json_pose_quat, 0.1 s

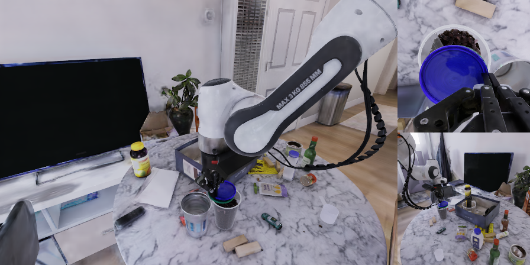R 583 261 152, -1 -1 -100, 9 100 -1, 4. Camera 291 609 589, 64 -63 -45, -70 -71 -1
{"arm": {"position": [0.583, 0.261, 0.152], "rotation": [0.004, -0.043, -0.999, 0.004], "gripper": 0.004}}

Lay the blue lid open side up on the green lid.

{"arm": {"position": [0.586, 0.262, 0.149], "rotation": [-0.001, -0.046, -0.999, 0.001], "gripper": 0.000}}
